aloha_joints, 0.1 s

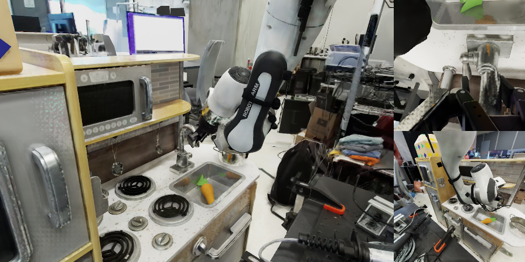R joints -3 60 -17 -97 -23 196 19, 744 -198 203, 58 -22 -79, 10 97 -20, 37. Camera 248 400 552, 59 -71 -37, -76 -65 4
[-0.058, 1.051, -0.300, -1.695, -0.393, 3.419, 0.333, 0.44]

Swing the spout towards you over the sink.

[-0.072, 1.055, -0.295, -1.685, -0.411, 3.407, 0.336, 0.44]
